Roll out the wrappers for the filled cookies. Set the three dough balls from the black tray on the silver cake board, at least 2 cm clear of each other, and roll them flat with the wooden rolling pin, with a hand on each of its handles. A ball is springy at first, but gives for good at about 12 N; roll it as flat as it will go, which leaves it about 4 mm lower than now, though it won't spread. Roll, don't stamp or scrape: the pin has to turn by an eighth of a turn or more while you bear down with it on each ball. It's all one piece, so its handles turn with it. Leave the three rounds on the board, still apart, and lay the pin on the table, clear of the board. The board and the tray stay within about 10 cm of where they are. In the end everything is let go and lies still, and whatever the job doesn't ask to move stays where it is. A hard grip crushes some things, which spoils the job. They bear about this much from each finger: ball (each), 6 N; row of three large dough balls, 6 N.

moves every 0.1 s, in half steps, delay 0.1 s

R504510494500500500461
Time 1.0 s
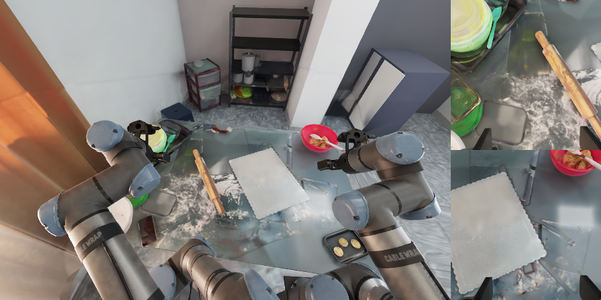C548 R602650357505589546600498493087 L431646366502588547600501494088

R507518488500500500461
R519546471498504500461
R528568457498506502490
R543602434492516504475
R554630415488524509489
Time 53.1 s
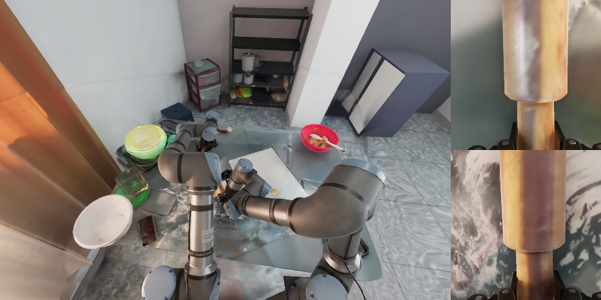C548 R498745368472595488588531536037 L460744460472595488412469463037

R504486504500500502527 L508490500500500500527
R510466504500500500521 L514470501500500500527
R516448505500500500507 L518452505500500500513
R526420507 L524422507
R536400506 L528402509
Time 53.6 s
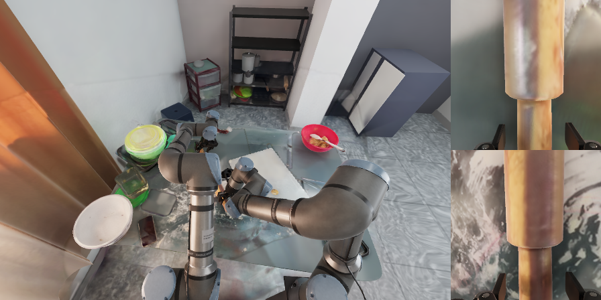C548 R499742368472595488588531536064 L461742460472595488412469464064

R546384504 L528384505
R554376499 L526374503
R554384493 L520380497
R552396490 L514390493
R542420490 L510414492
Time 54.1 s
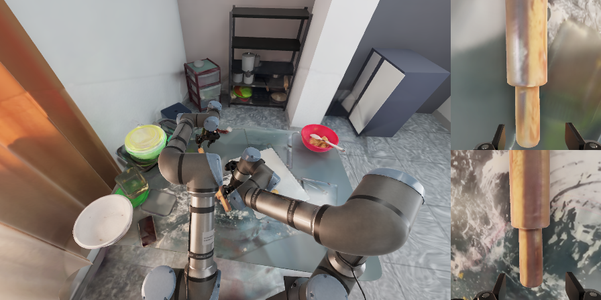C548 R506725369472595488588531536064 L464726461471595488412469464064

R532440490 L508434492
R522462493 L506458494
R514476495 L506474496
R508488498 L506484498
R504492500 L504490500
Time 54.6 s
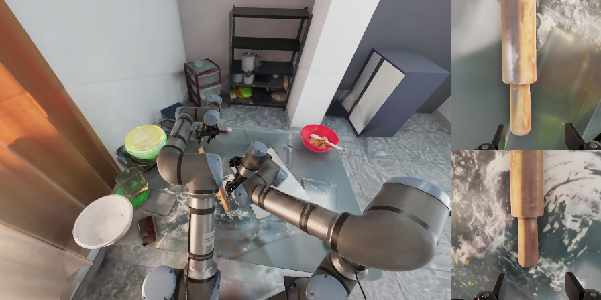C548 R510717368472595488588531536064 L465717460471595488412469464064

R502496500 L504494500
L504496500
L504498500
hold
hold
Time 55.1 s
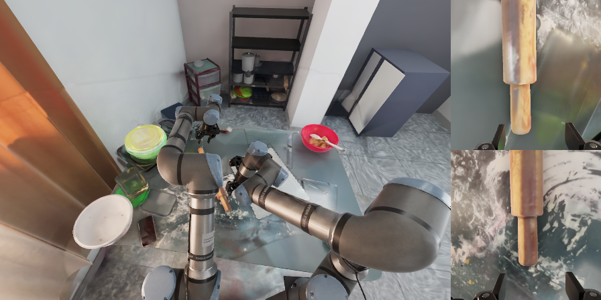C548 R510716368472595488588531536064 L465716460472595488412469464064

hold
hold
hold
hold
hold
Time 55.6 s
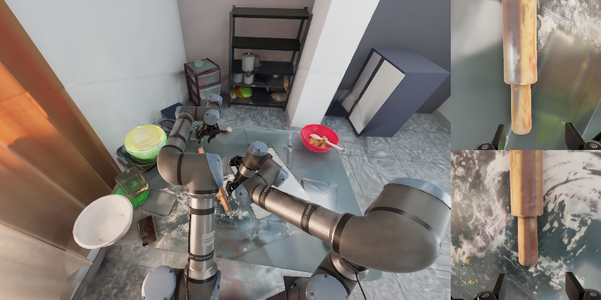C548 R510716368472595488588531536064 L465716460472595488412469464064

hold
hold
hold
hold
hold
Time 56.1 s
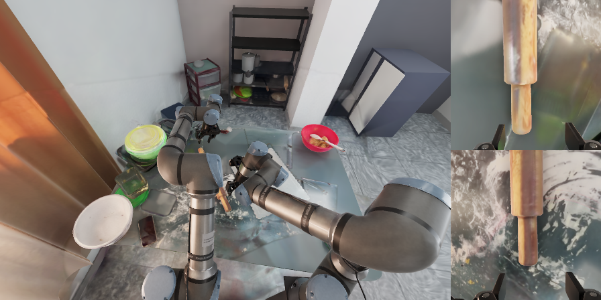C548 R510716368472595488588531536064 L465716460472595488412469464064

hold
hold
hold
